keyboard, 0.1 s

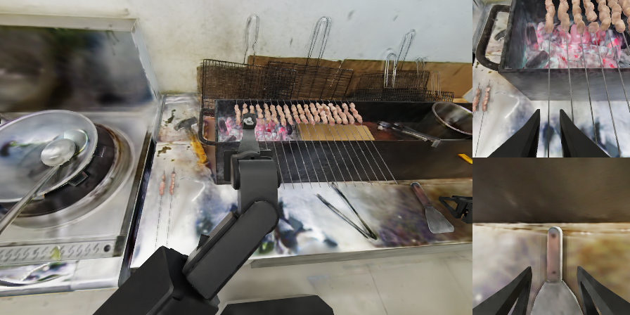R 790 577 247, -6 64 77, 100 0 8, 50. L 44 395 267, -4 71 70, 100 0 6, 21. Camera 667, 6 83 56, 100 -7 0

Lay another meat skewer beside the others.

L> f3
